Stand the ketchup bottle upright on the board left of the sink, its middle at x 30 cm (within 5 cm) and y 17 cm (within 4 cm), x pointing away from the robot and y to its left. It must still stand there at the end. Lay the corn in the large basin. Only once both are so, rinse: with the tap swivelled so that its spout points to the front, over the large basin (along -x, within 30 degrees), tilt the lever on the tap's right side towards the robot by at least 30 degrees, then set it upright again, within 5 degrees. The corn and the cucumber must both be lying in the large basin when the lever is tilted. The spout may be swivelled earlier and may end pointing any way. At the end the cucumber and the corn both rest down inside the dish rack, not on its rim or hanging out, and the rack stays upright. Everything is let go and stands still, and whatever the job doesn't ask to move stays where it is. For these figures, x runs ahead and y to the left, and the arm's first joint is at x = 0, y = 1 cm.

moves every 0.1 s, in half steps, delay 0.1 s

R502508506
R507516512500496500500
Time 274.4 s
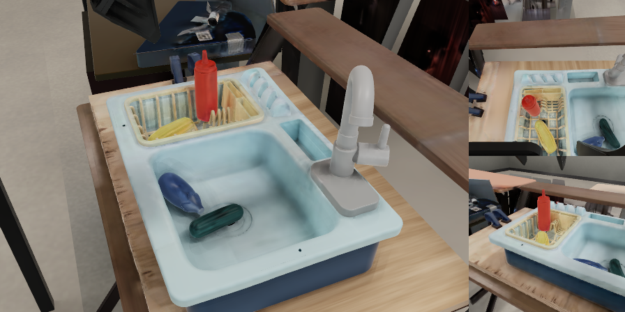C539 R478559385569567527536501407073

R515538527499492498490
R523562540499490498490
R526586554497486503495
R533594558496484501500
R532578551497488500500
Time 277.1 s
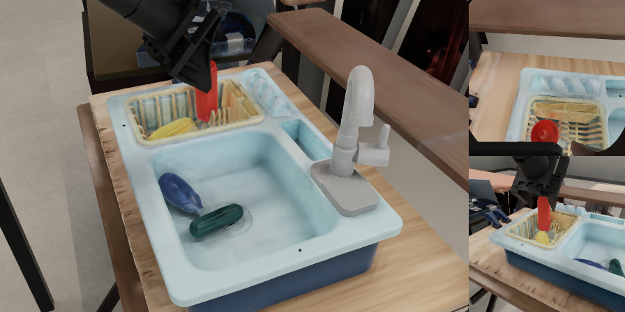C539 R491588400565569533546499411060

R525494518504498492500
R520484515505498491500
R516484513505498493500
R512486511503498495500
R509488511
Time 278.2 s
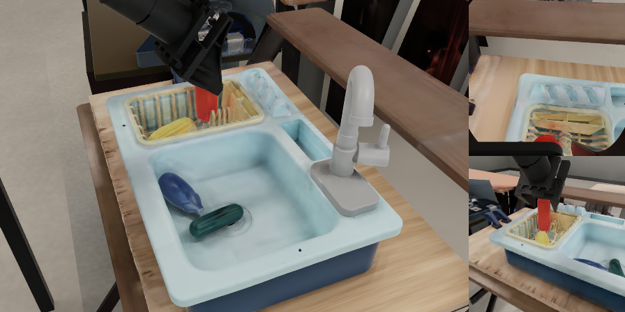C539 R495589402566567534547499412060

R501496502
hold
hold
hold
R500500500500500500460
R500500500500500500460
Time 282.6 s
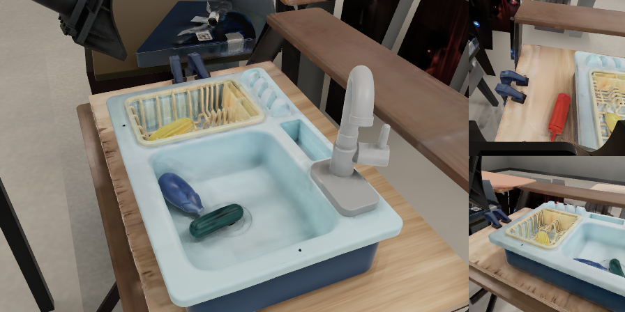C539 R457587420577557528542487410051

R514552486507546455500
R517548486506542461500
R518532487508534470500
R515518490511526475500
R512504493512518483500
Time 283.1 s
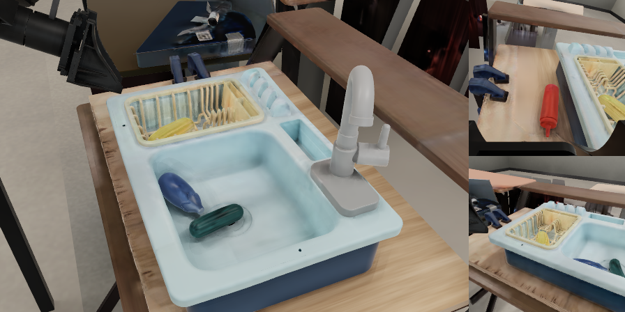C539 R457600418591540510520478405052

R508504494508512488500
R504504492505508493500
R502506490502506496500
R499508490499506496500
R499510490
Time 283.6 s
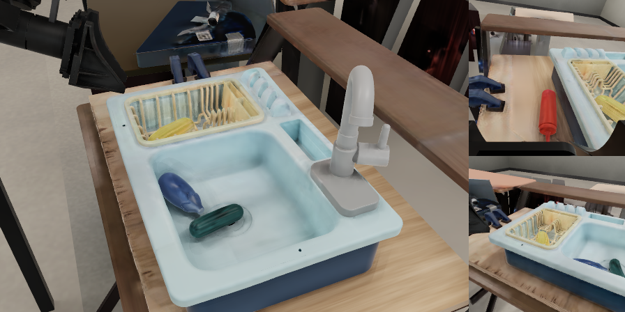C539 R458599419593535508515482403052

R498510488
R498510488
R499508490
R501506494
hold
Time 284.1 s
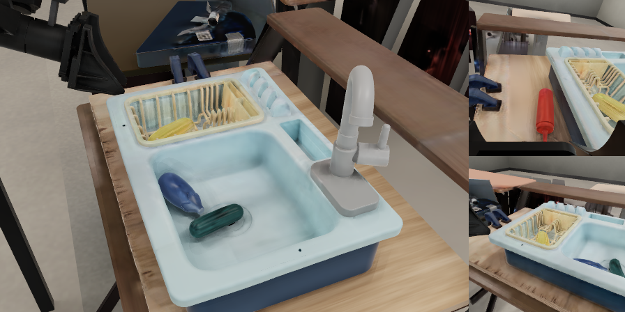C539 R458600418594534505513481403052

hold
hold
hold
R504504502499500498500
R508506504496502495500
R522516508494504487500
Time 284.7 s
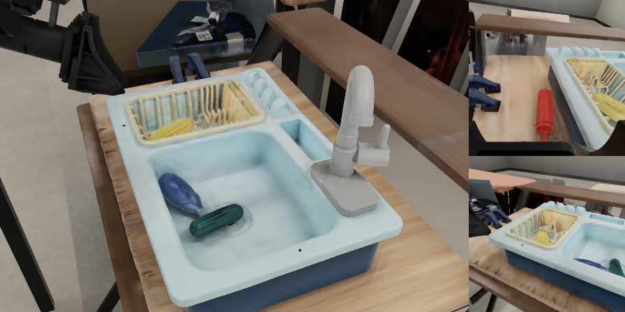C539 R459601418594533505512481402052

R533522512492508481500
R546524514491508476500
R554518515492510475500
R561506511498508478500
R566498507502508483500
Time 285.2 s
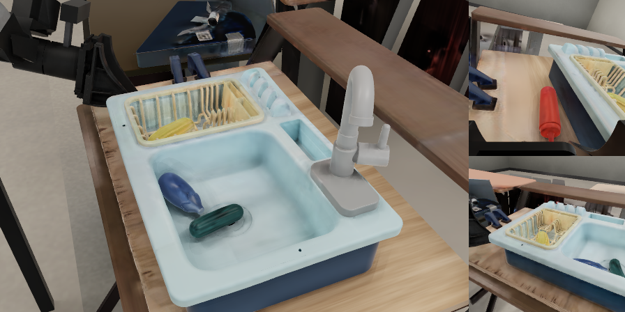C539 R464610420597524500507472404052

R564492504505504488500
R559494505505502491500
R550496510505498493500
R544498515503494497500
R534494519504494499500
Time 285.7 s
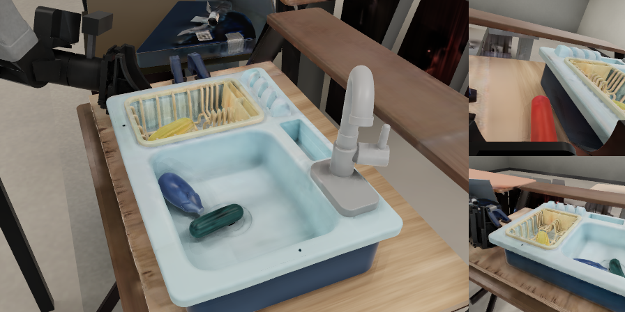C539 R473612417598518494500471404052

R529490520504494499500
R522490520504494499500
R517492517503494500500
R514494514
R513494513
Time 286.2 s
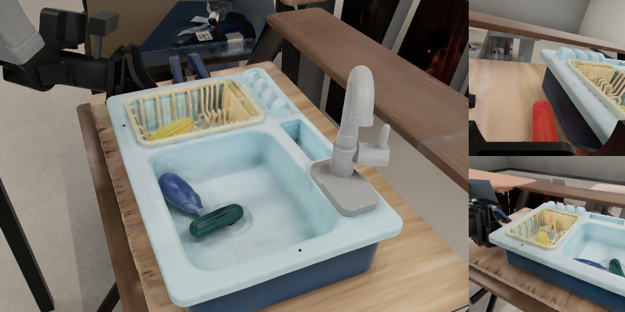C539 R476612418598518496501473404052

R513494513
R513494513
R512494511
R506498508
R503500503
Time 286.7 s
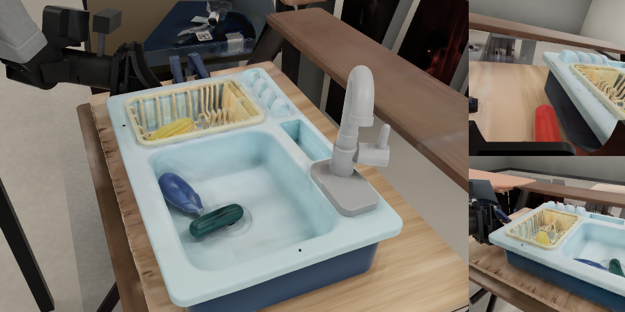C539 R477611420598518497502474404052

hold
hold
hold
R500500500499500498460
R500500500500500500460
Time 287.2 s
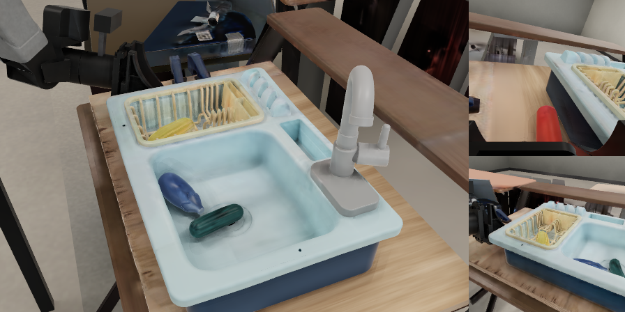C539 R477611420598518498503473404045

R500502500500500500463
R497504503500500500473
R497504503500500500473
R498502501500500500473
hold
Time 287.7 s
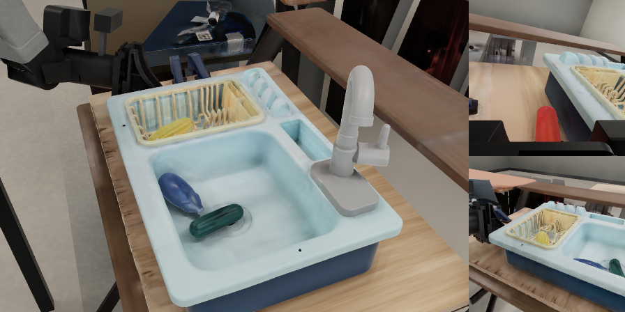C539 R478611420598518497502473404028

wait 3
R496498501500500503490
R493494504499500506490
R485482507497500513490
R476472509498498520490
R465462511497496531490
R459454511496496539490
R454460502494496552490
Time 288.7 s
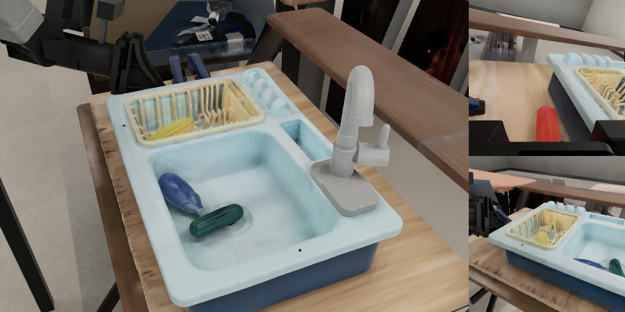C539 R476607422596526497504474404028

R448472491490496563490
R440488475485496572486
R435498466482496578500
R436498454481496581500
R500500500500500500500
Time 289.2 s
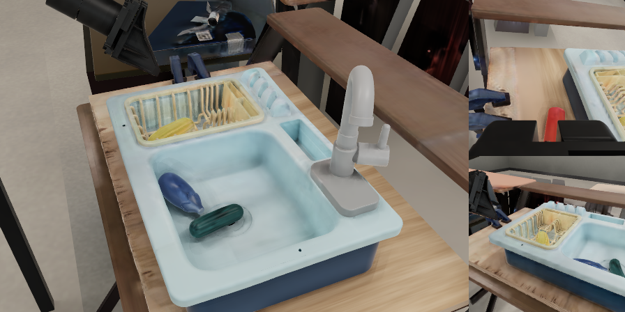C539 R470599428582557501516478404000

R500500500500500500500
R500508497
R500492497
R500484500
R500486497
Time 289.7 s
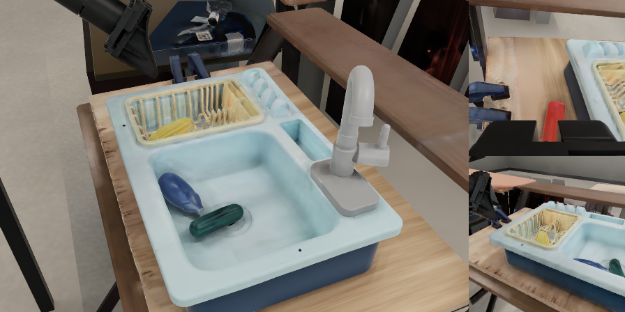C539 R470600427579561500517478404000

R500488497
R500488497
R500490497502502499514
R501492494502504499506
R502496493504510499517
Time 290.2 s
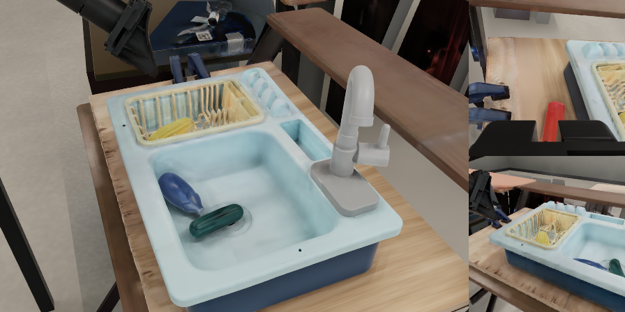C539 R470600427579562500517478404006

R504500492509516498506
R504504489512520498527
R506508485512524498512
R509512482510526497523
R510514481509526498512
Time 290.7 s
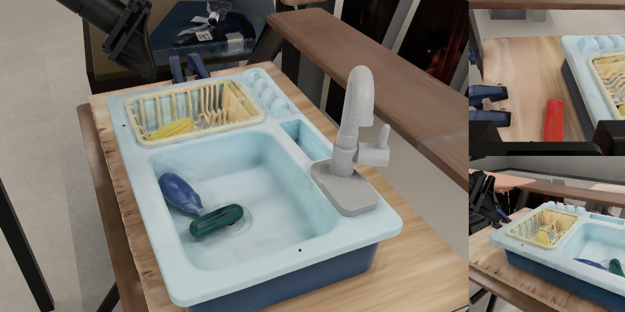C539 R469600427578562498510483402037

R510514481506522498511
R510514484503520497500
R510512487500514497500
R508512488499510498500
R509510489497508497500
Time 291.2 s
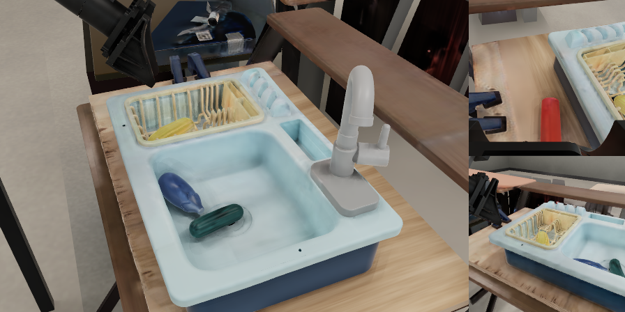C539 R469601426578563493501488401049

R509510489497506497500
R506508492496506498500
R503506495
hold
hold
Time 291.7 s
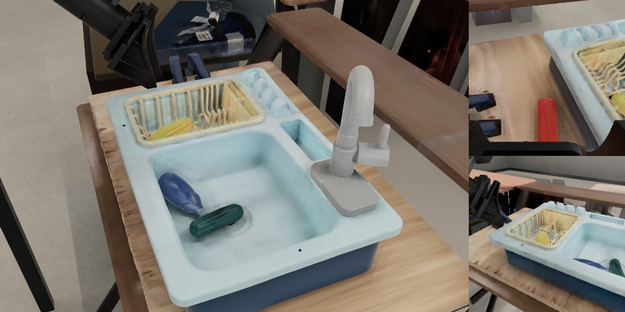C539 R470602424578562490498487401049

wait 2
R503504500
R506508501
R510514499
R508512501
R508516504
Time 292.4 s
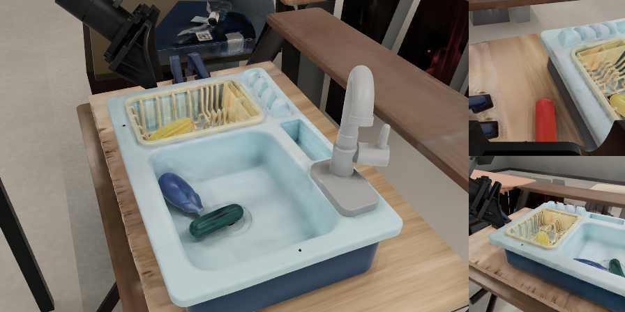C539 R471603424578562489497486401049

R508516504
R509520505
R507520502
R506522501
R504524499
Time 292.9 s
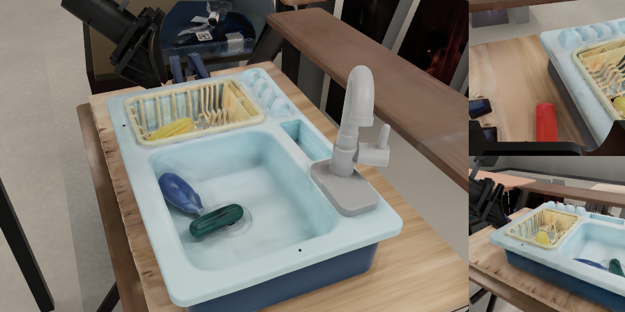C539 R473604424578561489496487401049

R506528498
R503528497500494503500
R502528499500494503500
R503528500500494503500
R504530502500494503500
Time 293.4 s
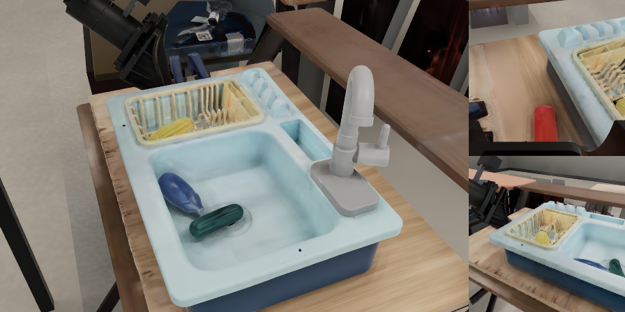C539 R475606423579560488495487401049

R501528502500494503500
R500528500501494504500
R501528502501494504500
R503530503501494504500
R500528503499494506500
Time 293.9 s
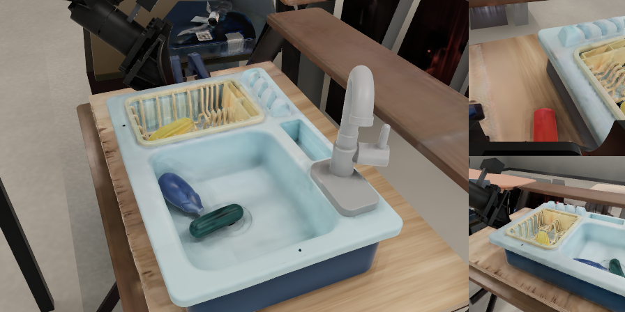C539 R477608423579560488495487401049

R495530504499494506500
R494530502499492506500
R494530502501492504500
R493530501501494504500
R491530502501494504500
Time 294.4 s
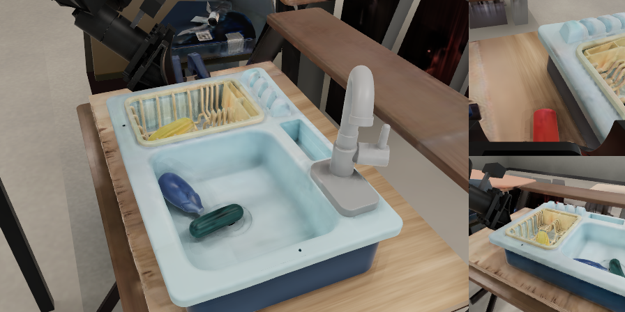C539 R477611423579560488495486401049

R493530504501494504500
R491530502501494504500
R491530502501494504500
R493526501501494504500
R491520502501494504500
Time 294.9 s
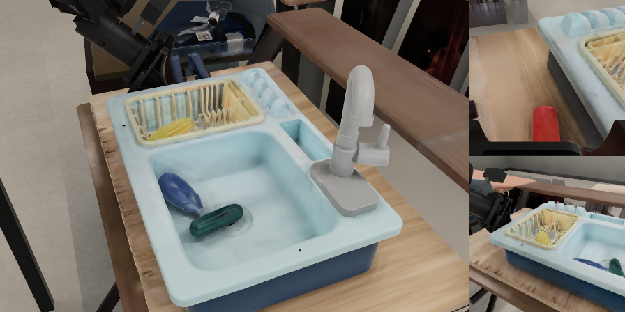C539 R477614423579560488495486401049

R493518504501494504500
R493516504501494504500
R491516502499494506500
R493516501499494506500
R493514501499496506500
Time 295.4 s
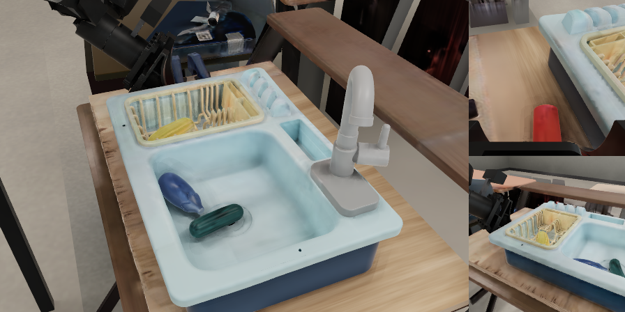C539 R477614423579560489496487401049

R500500500500500500500
hold
R500498500
R497498500
R496496498
R496494498
R496492498
R493492498
R493490498
R493490498
R493490498500500500460
R493490498500500500460
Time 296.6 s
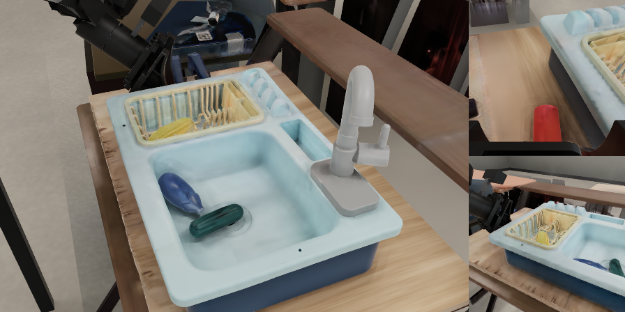C539 R477614423579560489496486401042

R493490498500500500464
R495490497500500500471
R496490495500500500472
R496490495500500500472
R499490498
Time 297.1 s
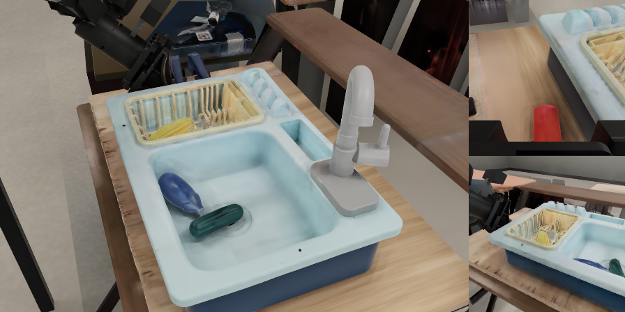C539 R477614422579560488497485401030

R501492502
R503494503
R503496503
R503498503
R503498503
R503498503
R501498504
R501498504
R503498503
R503498503
hold
R501498504
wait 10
R500496503
R498492504
R494484505
R490476506
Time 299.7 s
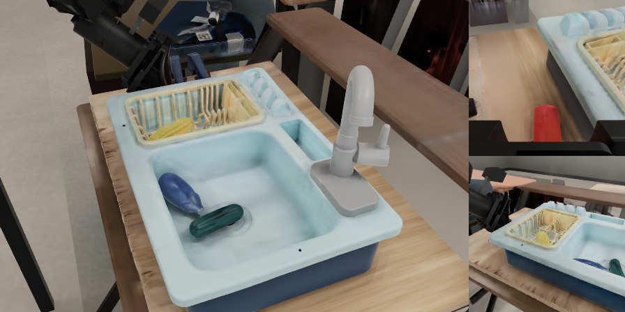C539 R477612423579560489496487401030

R481468505494498502490
R477464501488494505490
R475466495477488506490
R473470489466482510490
R472478482450472515490
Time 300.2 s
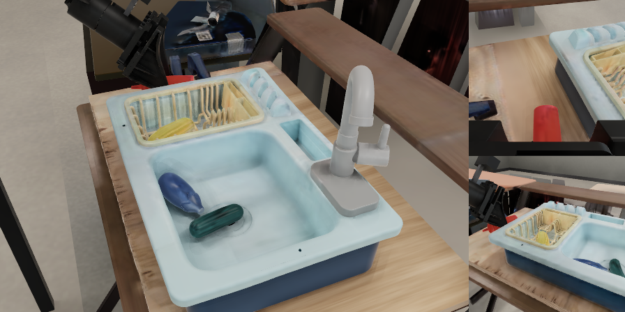C539 R474605427580560492501485401030

R471484477440464519490
R473490473431458521490
R470500470425452526490
R467510470419450528490
R467518470418448529490
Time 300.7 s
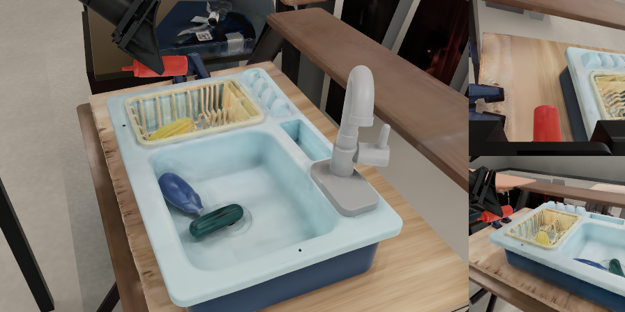C539 R472597427578562492521462410030

R467522470416446531490
R467522467418446532490
R470518470419444531490
R471514472420444533490
R473514473422444531490
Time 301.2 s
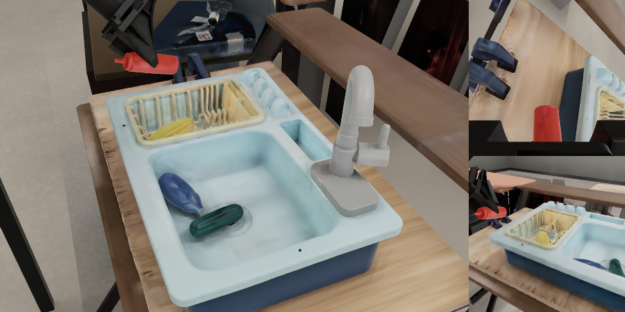C539 R468596426572568489551437441030

R474514475422444531490
R474518472423442533490
R474518472423442533490
R475518474423442533490
R478518477426440533490
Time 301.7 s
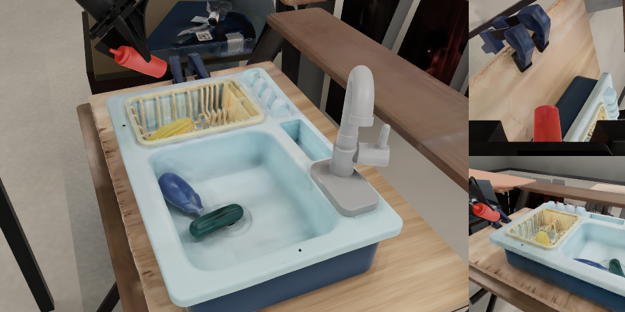C539 R465594424566574485572432486030

R476518478426440533490
R478518477427440535490
R478520477427440535490
R481522477427440535490
R481524477429440536490
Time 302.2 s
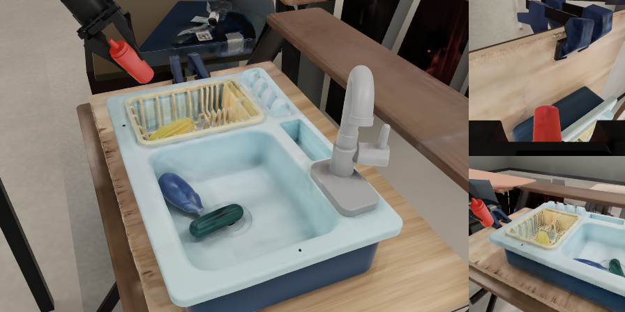C539 R462593422560578481578447533030

R479526475429440536490
R478532474430442535490
R477536472434446534490
R478542471442454530490
R481542471449462527490
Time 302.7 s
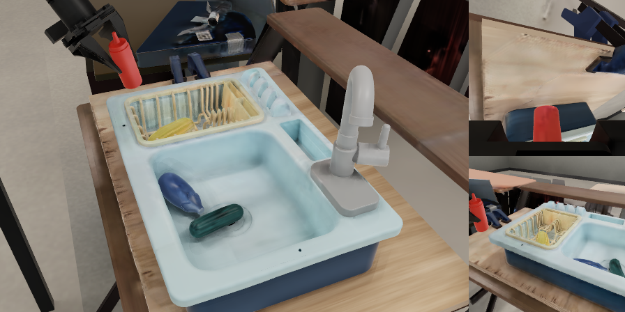C539 R460593422555580476567475569030

R484542474460472521490
R486542477466480515490
R489538481473486512490
R490536482478490511490
R490534482481494508490
